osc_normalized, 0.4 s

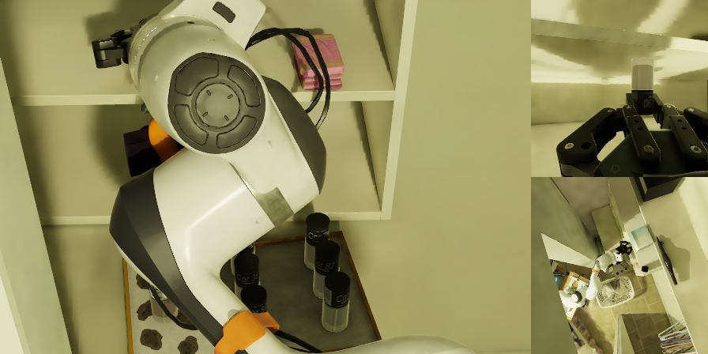R 835 -377 1063, 85 -42 -33, 44 90 -1, 26. Camera 169 65 1504, 57 -52 -63, -68 -74 -1

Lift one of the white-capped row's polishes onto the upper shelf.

[0.004, 0.001, 0.001, 0.000, 0.000, 0.000, 1.00]
